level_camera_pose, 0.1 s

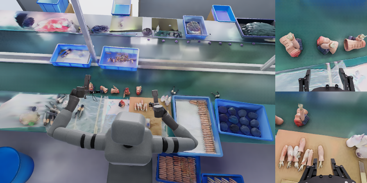R 166 1221 570, -6 79 62, 100 0 9, 32. L -366 1244 693, 23 84 50, 97 -18 -15, 69. Camera 1328, 2 87 49, 100 -2 0
R541805392494579562600500509032 L408811423523584550597482485069

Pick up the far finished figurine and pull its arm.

R541805392494579562600500509033 L400813427521586547598481492070
